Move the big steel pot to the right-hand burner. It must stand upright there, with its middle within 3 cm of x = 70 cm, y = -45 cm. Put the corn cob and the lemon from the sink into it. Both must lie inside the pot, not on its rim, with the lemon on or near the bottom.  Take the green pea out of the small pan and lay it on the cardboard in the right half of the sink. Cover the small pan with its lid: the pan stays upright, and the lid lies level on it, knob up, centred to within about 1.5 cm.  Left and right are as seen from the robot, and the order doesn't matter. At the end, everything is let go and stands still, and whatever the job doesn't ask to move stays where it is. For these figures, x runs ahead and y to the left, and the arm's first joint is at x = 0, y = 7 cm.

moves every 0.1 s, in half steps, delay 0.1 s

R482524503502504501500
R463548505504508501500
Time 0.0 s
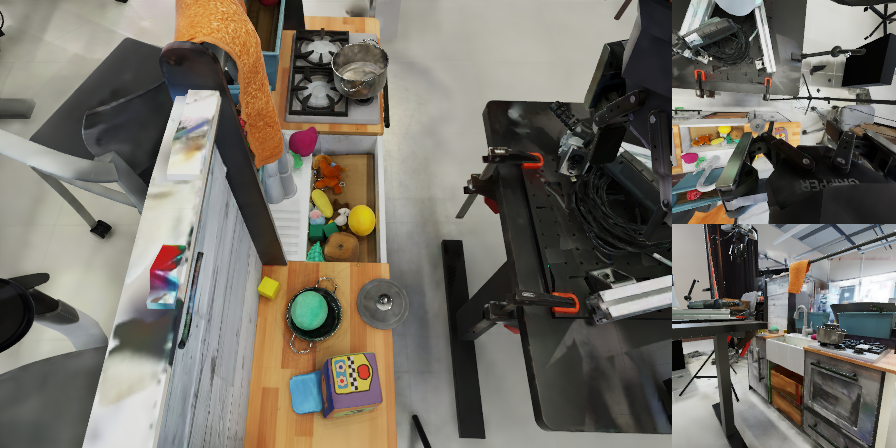C564 R564580291517595473504472404089e666484327

R454558506506510502500
R444572510508512502500
R439578512510514501500
R435580513510514501500
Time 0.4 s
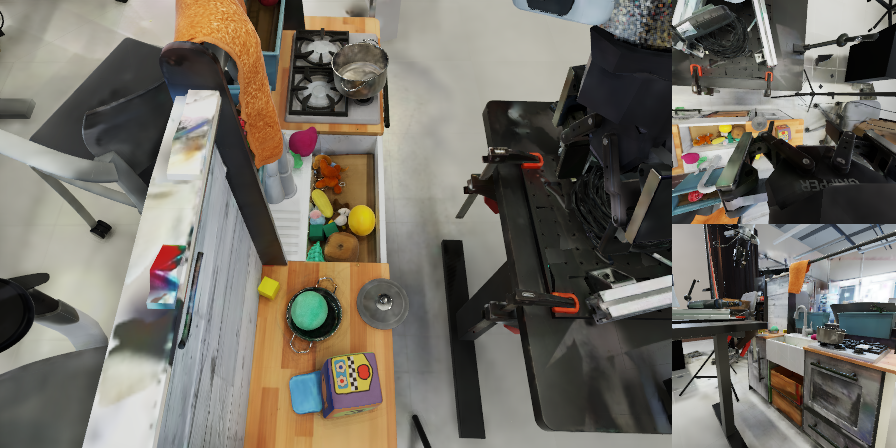C564 R559588291515595474501473404089e660484326

R446562512510512501500
R442560511510512503500
R438560512510512503500
R431566512511514504500
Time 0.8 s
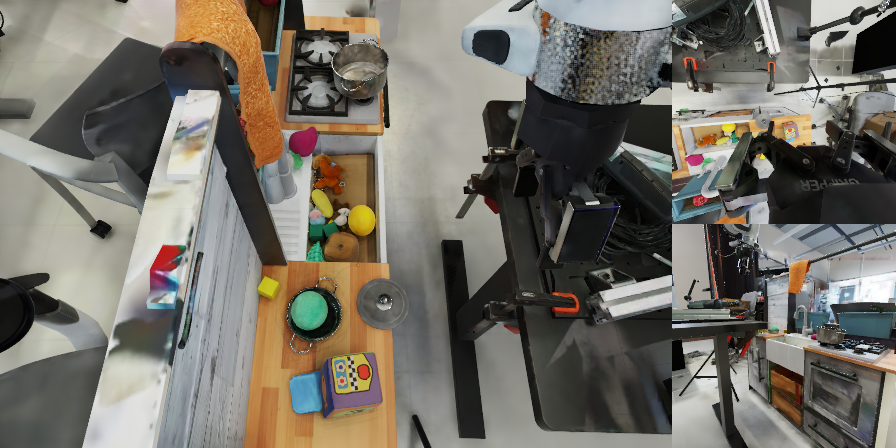C564 R552599293514596476495477403089e651485325

R442554511510510503500
R438558510510512503500
R434562510510512503500
R427570511510514503500
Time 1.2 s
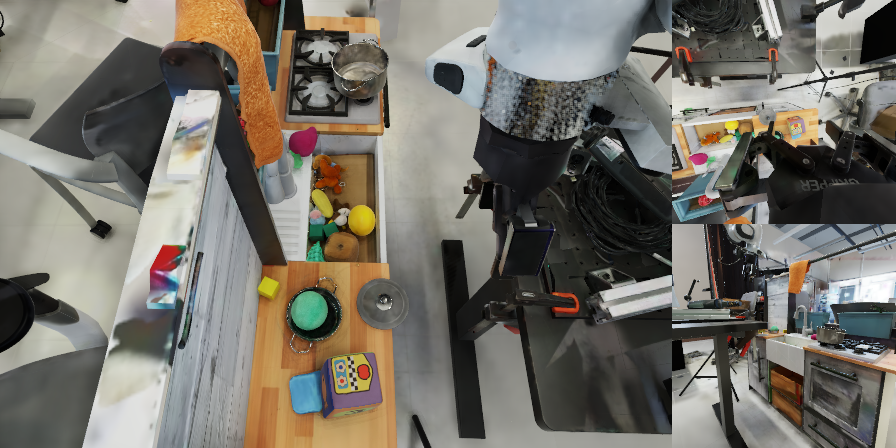C564 R545608294511597479491480402089e642487323

R441556508508510501500
R438562510508512501500
R432564510510512503500
R425570512510514503500
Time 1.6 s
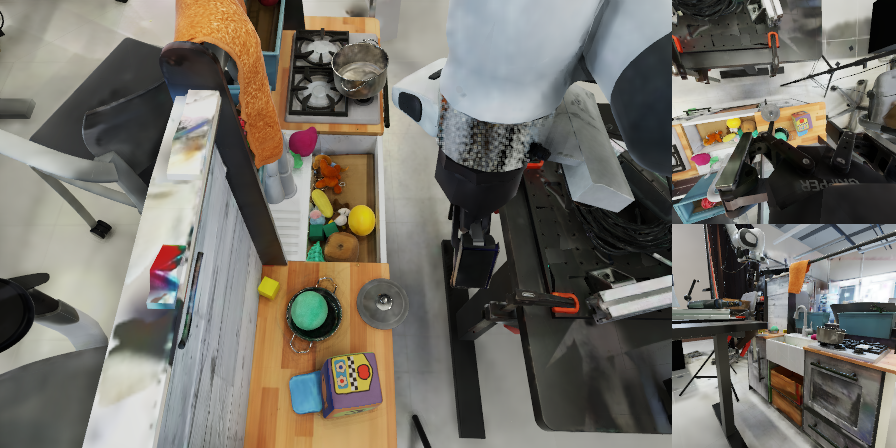C564 R538617295510598482486483402089e632490322

R438558510508512502500
R438562512508512502500
R433566512510512503500
R426572514510514503500
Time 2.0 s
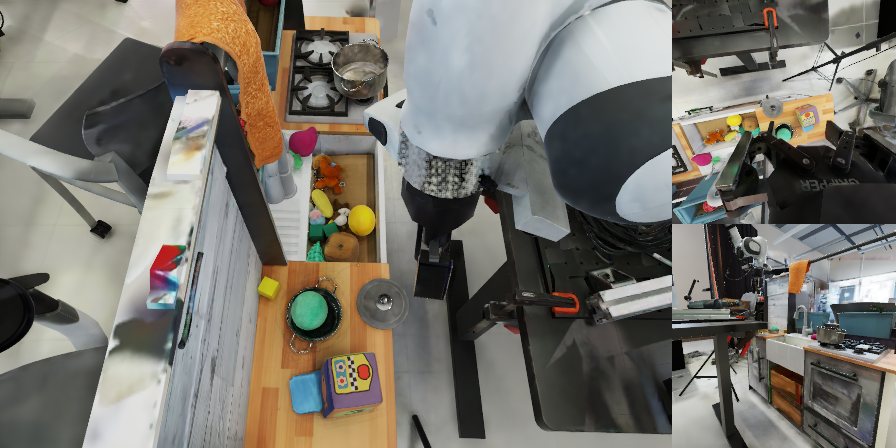C564 R532625296508598484481486403089e624494321

R438558512508512502500
R436564511508512502500
R431566512510512503500
R427574512511512504500
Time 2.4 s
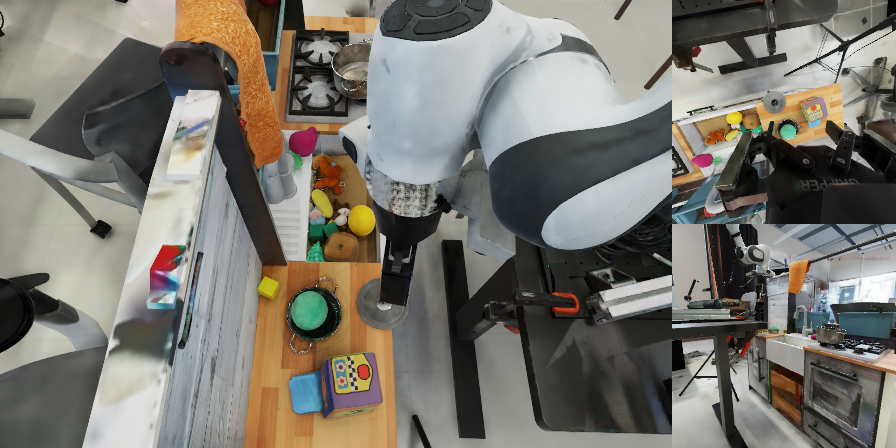C564 R524636298506599487475489404089e614501320

R439560508510510503500
R437566507510510503500
R432568508511512506500
R426574510511514506500
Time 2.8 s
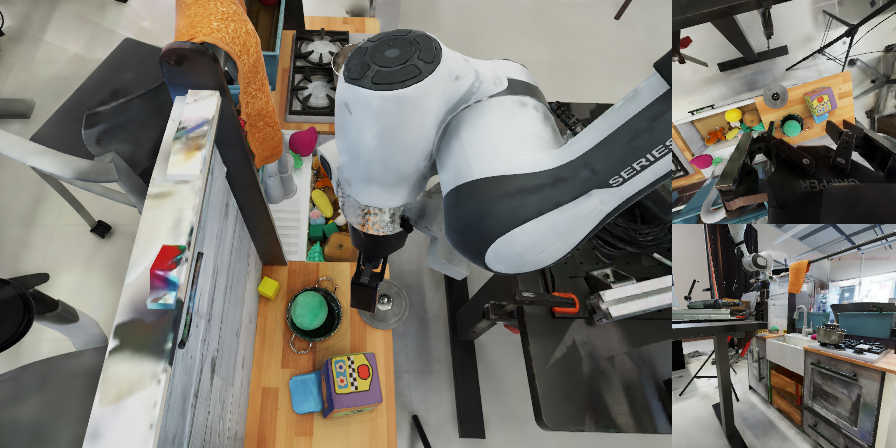C564 R517645299505599490471492405089e606508318

R436562509509510505500
R434566509510510503500
R432568510511512504500
R429570511511512504500
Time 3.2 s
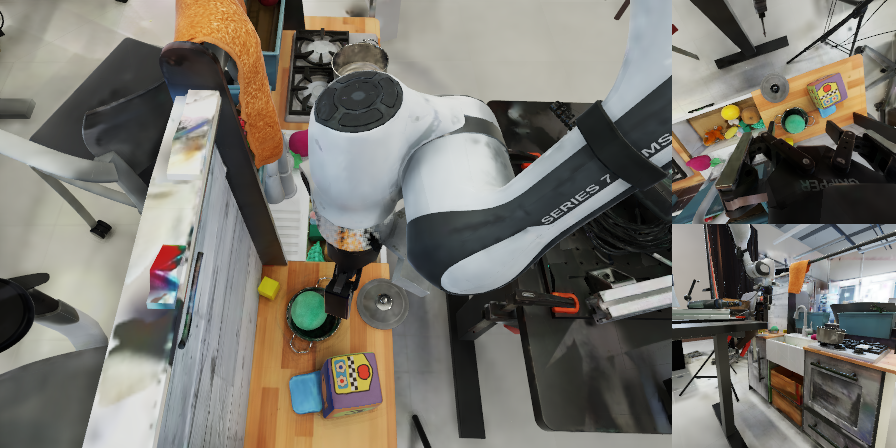C564 R510654300504600492466494406089e599516316

R436562509511510506500
R441556507509510505500
R448548506509508505500
R451540508507508504500
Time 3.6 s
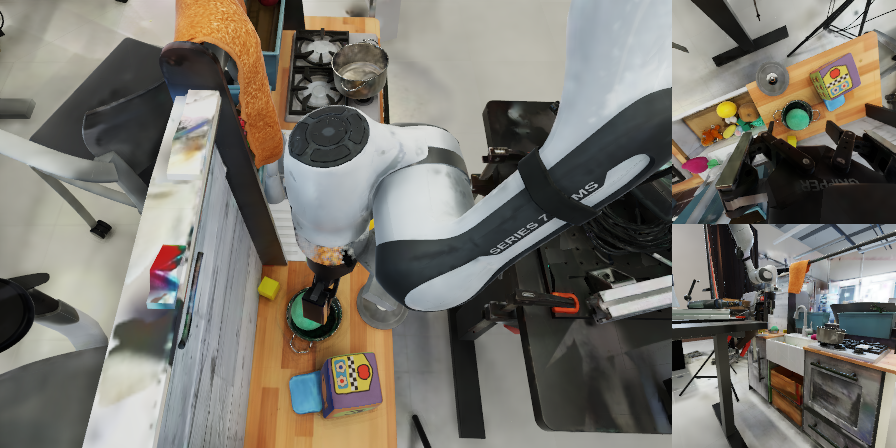C564 R503663301502600495461497408089e593524314

R458534508507506504500
R462528507508506502500
R468524507508504502500
R471520505508504502500
